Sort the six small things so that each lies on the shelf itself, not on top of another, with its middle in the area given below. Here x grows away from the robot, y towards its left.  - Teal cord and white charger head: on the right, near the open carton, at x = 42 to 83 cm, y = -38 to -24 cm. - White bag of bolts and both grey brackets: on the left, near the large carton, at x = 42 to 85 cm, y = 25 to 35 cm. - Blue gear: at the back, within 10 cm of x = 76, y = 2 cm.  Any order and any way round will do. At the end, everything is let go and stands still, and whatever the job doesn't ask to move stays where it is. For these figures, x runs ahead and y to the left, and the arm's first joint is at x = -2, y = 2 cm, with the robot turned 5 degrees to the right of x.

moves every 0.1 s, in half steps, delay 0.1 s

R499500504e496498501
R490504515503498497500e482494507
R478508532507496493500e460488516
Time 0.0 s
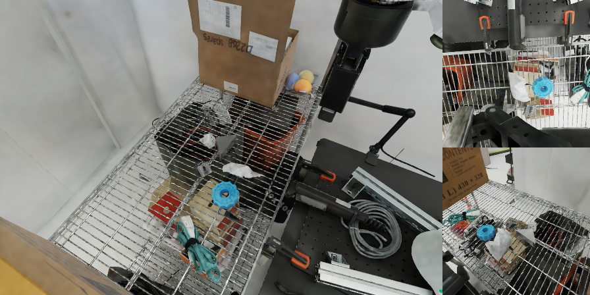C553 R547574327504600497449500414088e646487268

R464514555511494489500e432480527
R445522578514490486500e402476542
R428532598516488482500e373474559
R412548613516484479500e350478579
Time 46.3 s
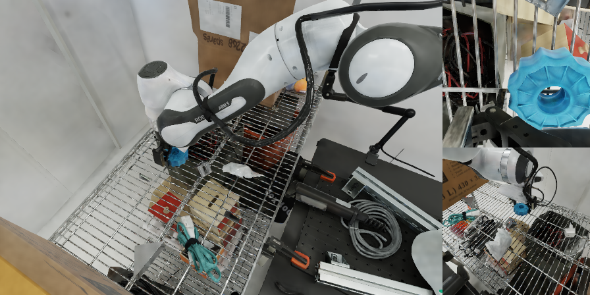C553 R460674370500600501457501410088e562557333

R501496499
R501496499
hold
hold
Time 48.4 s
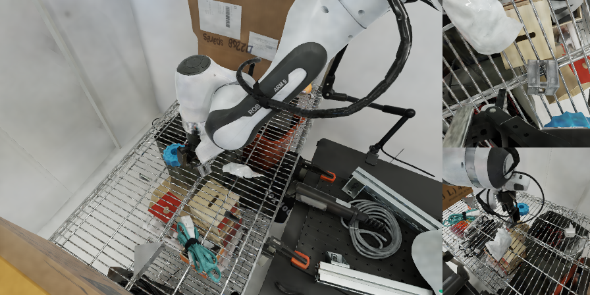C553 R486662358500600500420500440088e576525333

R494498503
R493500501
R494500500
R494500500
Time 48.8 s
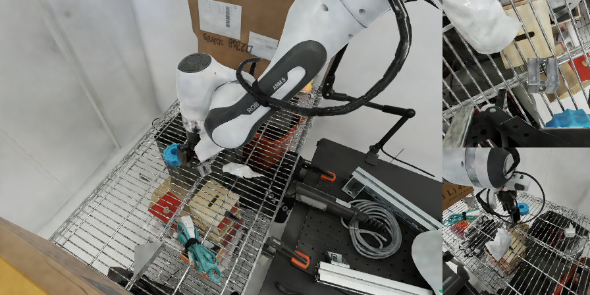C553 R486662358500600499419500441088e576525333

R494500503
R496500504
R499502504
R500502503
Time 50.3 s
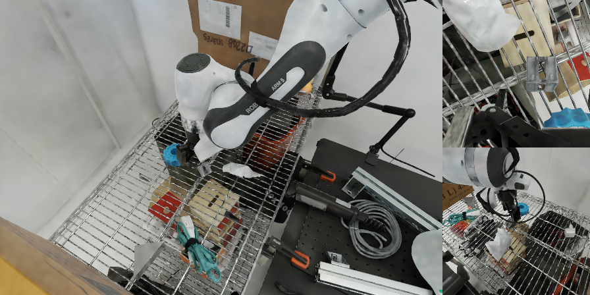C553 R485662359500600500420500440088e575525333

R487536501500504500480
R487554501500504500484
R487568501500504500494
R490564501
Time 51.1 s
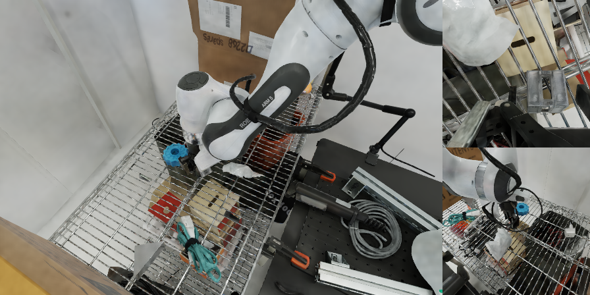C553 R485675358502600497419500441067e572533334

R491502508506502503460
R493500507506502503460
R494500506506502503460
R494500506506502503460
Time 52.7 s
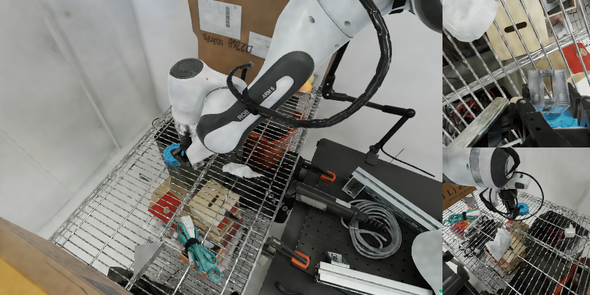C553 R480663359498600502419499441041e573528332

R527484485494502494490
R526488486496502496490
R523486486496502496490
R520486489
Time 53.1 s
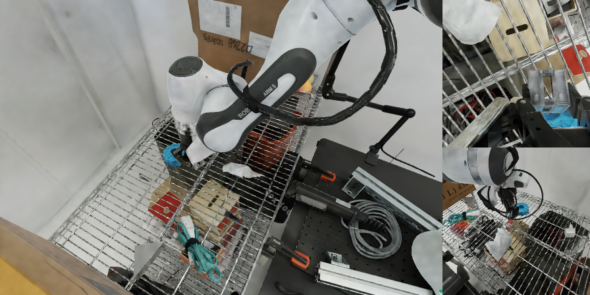C553 R481663358499600501419500441041e573527332

R516486493
R509490497
R504496499
hold
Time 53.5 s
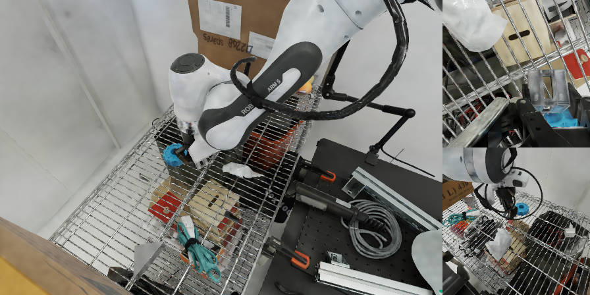C553 R483661357500600500419500442041e574525331

R497504500
R496504501
R496504501
R496504501
R496502501
R496504501
R496502501
R496502501
R496502501
R496502501
R496502501
R496502501
R496502501
R496502501
R478502486499498501490
R459502467497494503490
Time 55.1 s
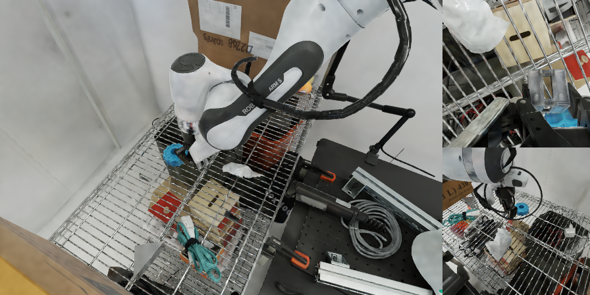C553 R483661357500600500419500442041e574525331

R426504433494490503490
R400504402494486503490
R379504381493482501490
R366506371493480501490
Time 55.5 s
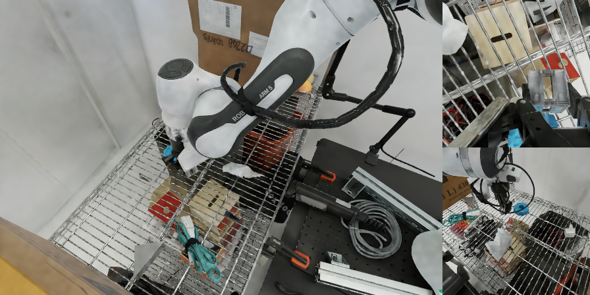C553 R471660345498600497423496437041e569529328

R360506371491480503490
R359508375491480503490
R357510379491480503490
R356512381490482504490
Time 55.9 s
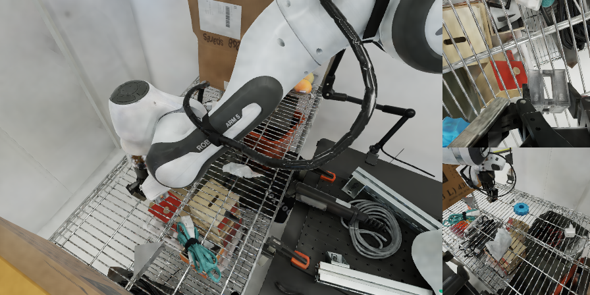C553 R451659323496600492430492429041e559538320

R357526385491482503490
R359540389493484504490
R389564418494490503490
R416580445
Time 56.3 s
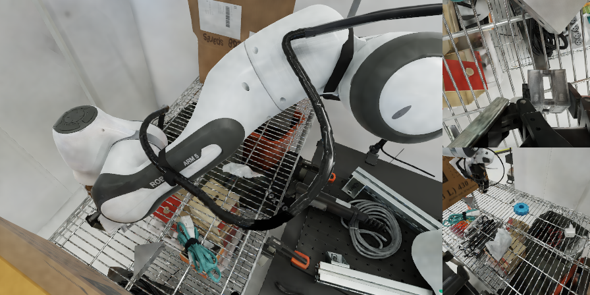C553 R433662304496599488437488423041e550555310

R446576482
R473566504
R486542514
R490518513
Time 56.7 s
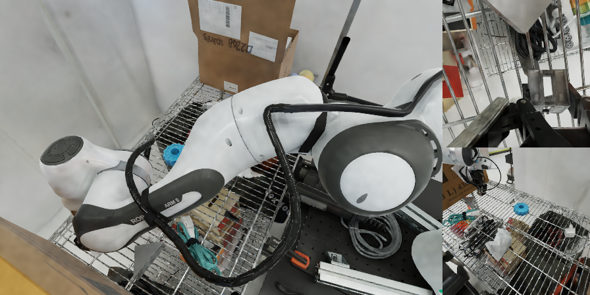C553 R428673300495599486437486424041e547571301

R493504510503500500525
R497508506503500500525
R499506501503498500525
R499504501503498500517
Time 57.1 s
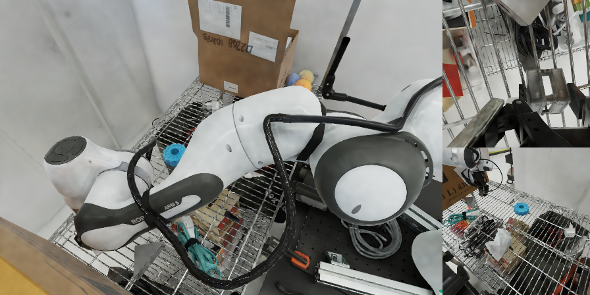C553 R427674301494599486437486424058e547574300

R499500501503498500507
hold
hold
R501500504
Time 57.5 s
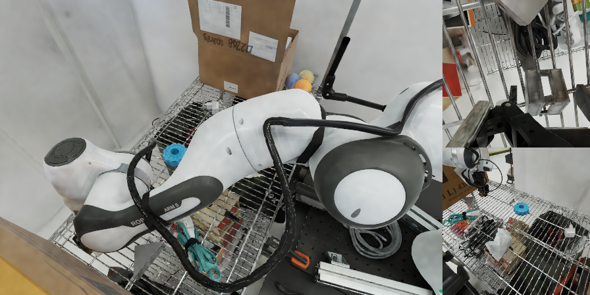C553 R427674301494599487437486423066e547575300

R503502503
hold
hold
hold
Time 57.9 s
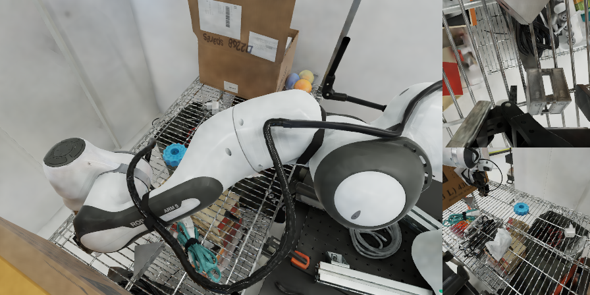C553 R427674301494599487437486423066e547574299

R508476500500500500522
R517452500500500500522
R544418502501502499519
R548420503500504497509
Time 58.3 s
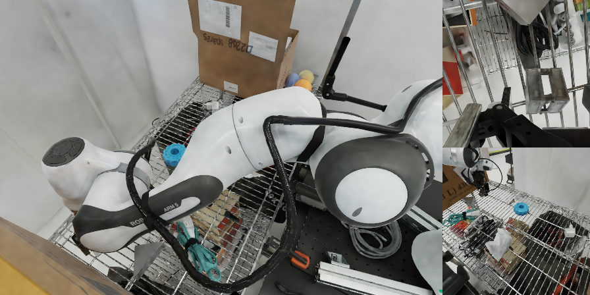C553 R427671301493599487438486423088e547569302

R581398505501506496500
R627412496504516493500
R670426483509524492500
R718456469513528487500
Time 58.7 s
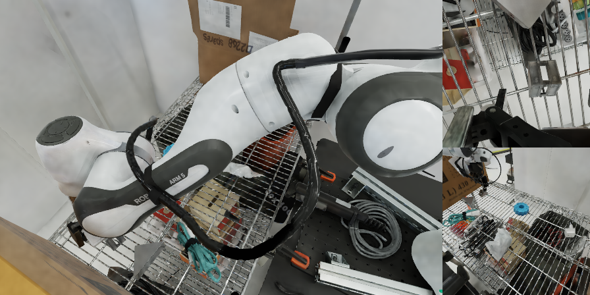C553 R430656305490599489432485428088e550551308

R769498444513528479500
R798532428513528476500
R812548425513528476500
R785544435512524478500
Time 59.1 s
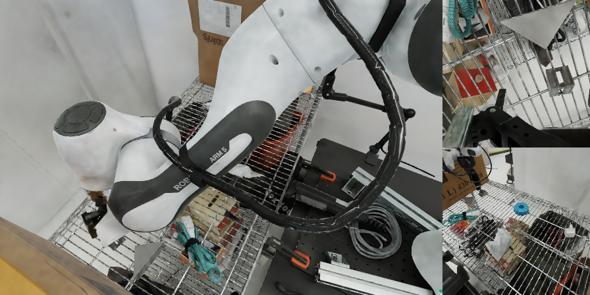C553 R450651302492600495422491438088e559529311

R750534447509518480500
R674514467507512490500
R598490489506508500500
R551480498504504504500
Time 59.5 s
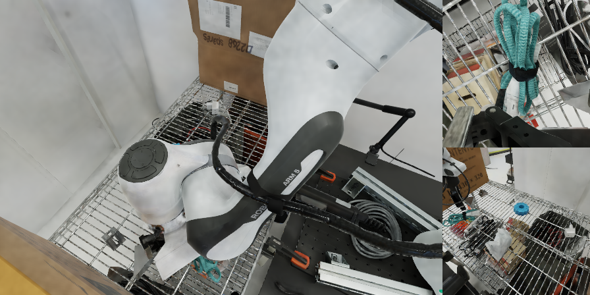C553 R478658296502600499417501444088e565517309

R528480498
R523484495
R518488493
R520492492
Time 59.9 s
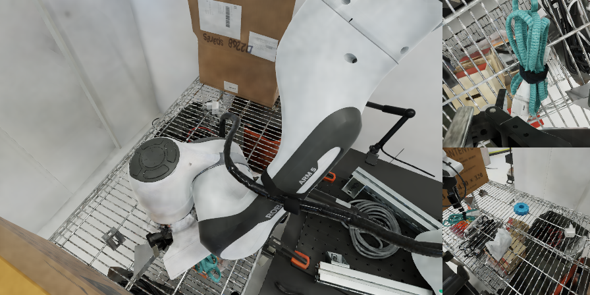C553 R479656296501600500417500444088e567514308

R517496492
R511498492
R504498493
R499500496
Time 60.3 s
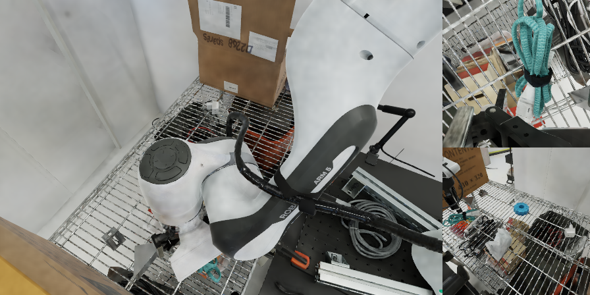C553 R482655296500600500417500444088e569512308

R496502499
R496502501
R496502501
R496502501
R497502500
R496502499
R496502499
R497504500
R496504501
R496504501
R496504501
R497504500
R497504500
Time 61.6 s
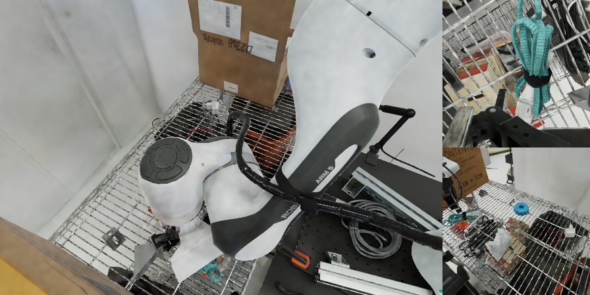C553 R481655295500600500417500445088e569512308

hold
hold
hold
hold
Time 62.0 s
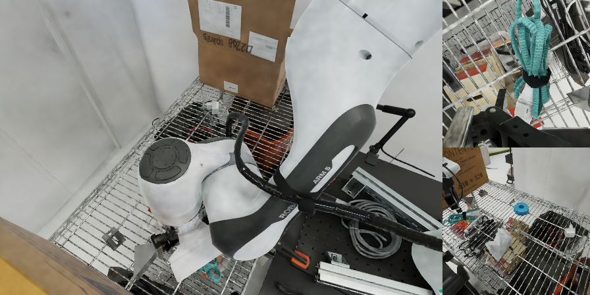C553 R481655295500600500417499445088e568513308

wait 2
R499514504
R496528510
R494554511
R494574511
R493580507
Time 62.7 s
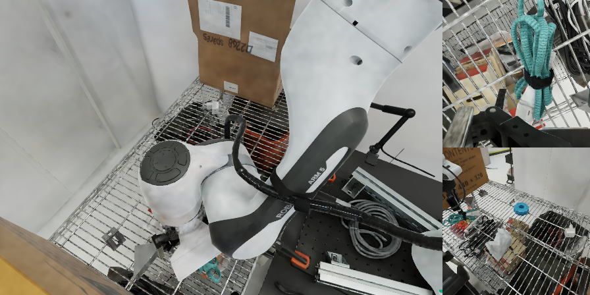C553 R481660297501600500417501444088e566516309

R490578498
R492564494
R492548494
R490528496
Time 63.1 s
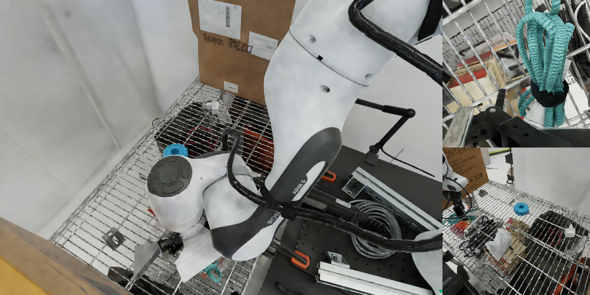C553 R482671297502600499418501443088e562522311

R490514498
R489506500503504503460
R492504500503504503460
R492502500503504503460
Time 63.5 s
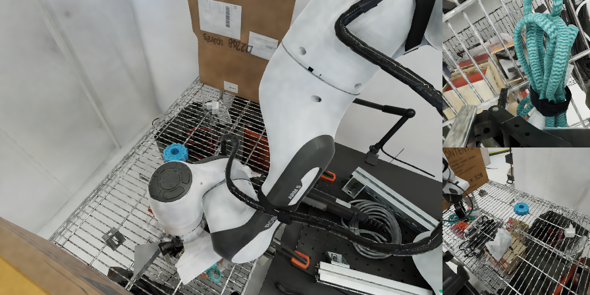C553 R481672297502600499418501443074e561524311

R494502500503504503460
R496500501503504503460
R496500501503504503460
R497498500501502504460
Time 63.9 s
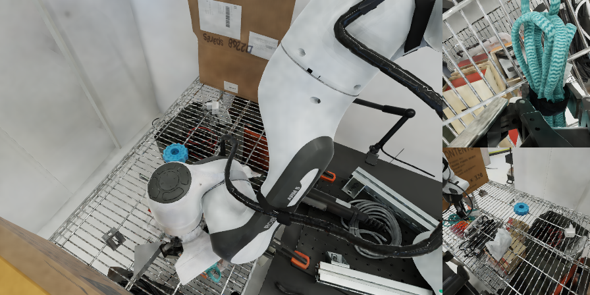C553 R481672297502600500417501444034e561524310

R497496500500502503466
R499496501500502503467
R499496501500502503467
R499484501
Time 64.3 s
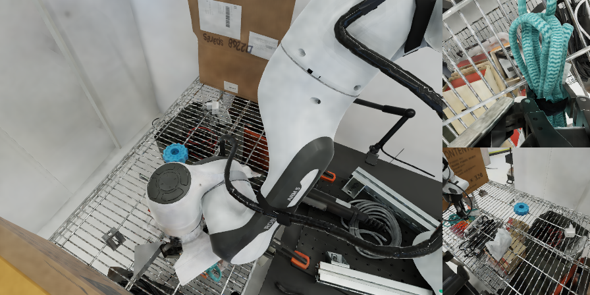C553 R481672297501600500417501444034e561523310

R499474501
R500450503
R500428506
R506414509
R515410513
R524430510
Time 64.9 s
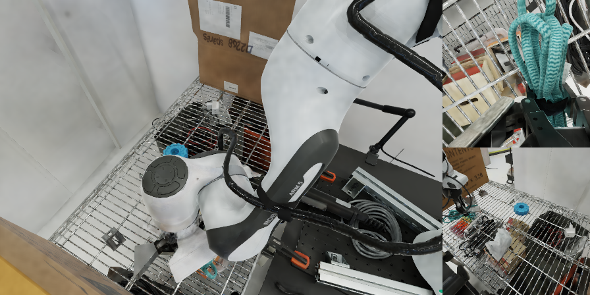C553 R478665298499600500417499445034e563521310

R528450506
R530470499
R528480495
R526482495
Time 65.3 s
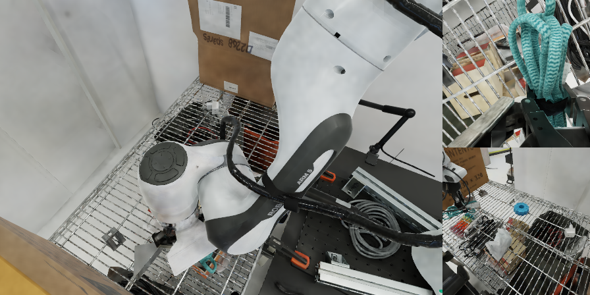C553 R479661299499600501417500445034e566517310

R523482495
R518480499
R514484500
R508490500
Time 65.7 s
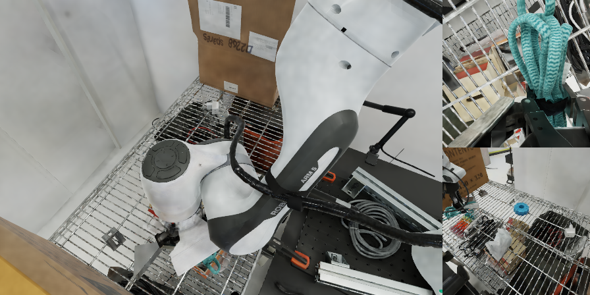C553 R481659299500600500417500445034e567516310

R503496500
hold
R497504500
R496504499
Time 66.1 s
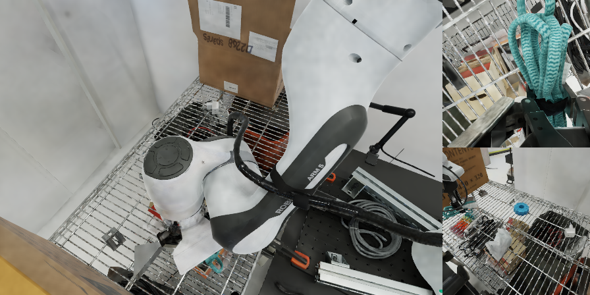C553 R482658299500600500417500445033e568514309

R496504499
R494504500
R494504500
R494504500
R494504500
R494504500
R494504500
R494504500
R494504500
R497504500
R497502500
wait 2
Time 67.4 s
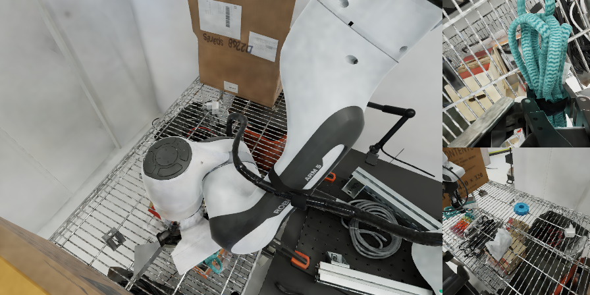C553 R481659298500600499417500445033e568514310

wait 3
R506476503
R510454507
R521432550503488500490
R533414594506478497490
R549426642507460496490
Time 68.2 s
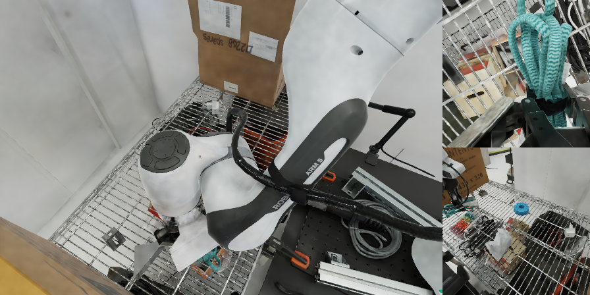C553 R480653302500600500419500441033e571512312

R563448671509450494490
R571472679507442493490
R574488676507438493490
R570494672509434492490
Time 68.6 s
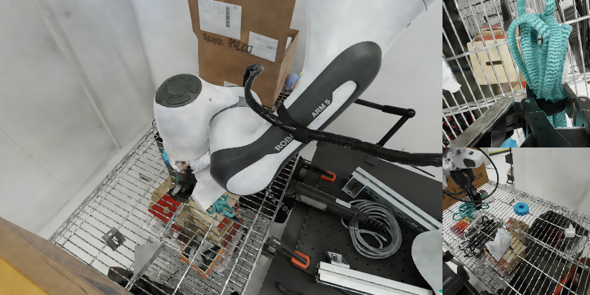C553 R488647330502600503437504422033e579509319

R564494669509432492490
R558494669509432492490
R550494672509432492490
R544498675507432490490
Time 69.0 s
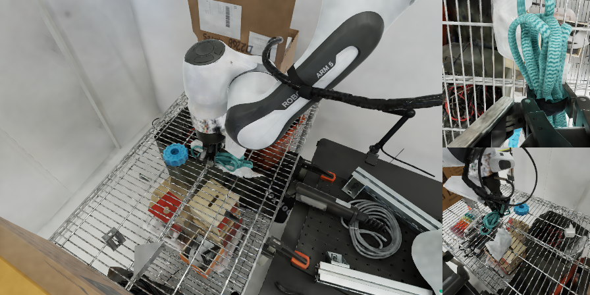C553 R498646356504600508467509406033e586510327

R543502676506432489490
R539504677506432489490
R536506680506432489490
R533518680506434489490
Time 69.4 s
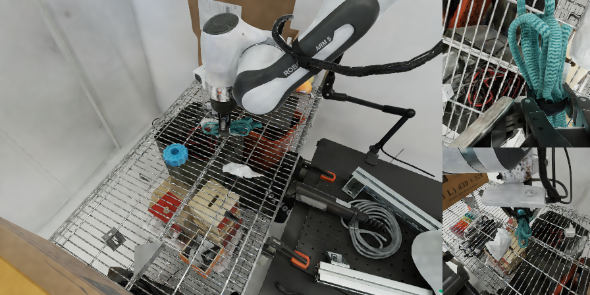C553 R506646383507599512501512401033e591514335

R530528680504434487490
R523568659504450490490
R518602636503464492490
R510616593503480494490
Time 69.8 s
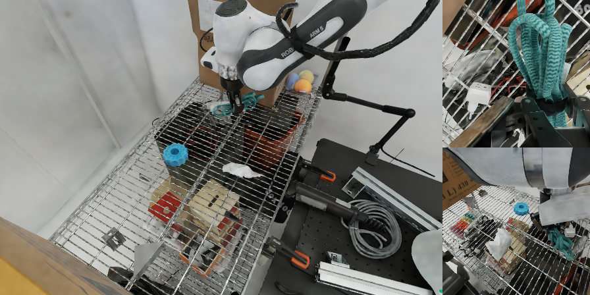C553 R512651407508598516528513405033e593523344

R505616559503488497490
R498590535503494500490
R494564525506496503490
R488534522508496503490
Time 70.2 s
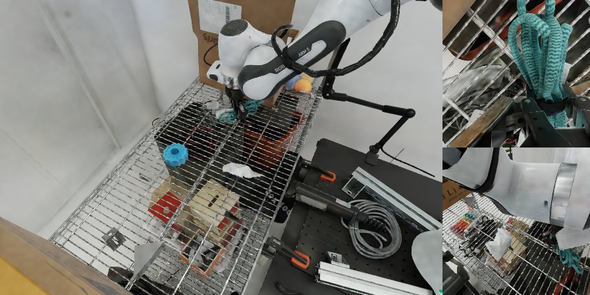C553 R515667412509599513531509405033e592535350

R486514520508496503490
R486504517510496502537
R487500515510496502537
R488500514508496500537
